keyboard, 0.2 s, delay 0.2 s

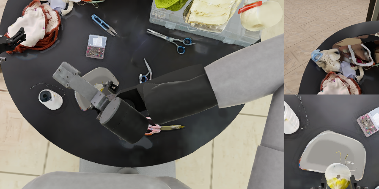R -81 732 153, -26 89 37, 61 -15 78, 35. L -334 687 314, 12 56 82, 99 1 -15, 70. Camera 841, 4 98 20, 100 -4 0

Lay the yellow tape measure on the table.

R> d11 f14 s20 q8 x35
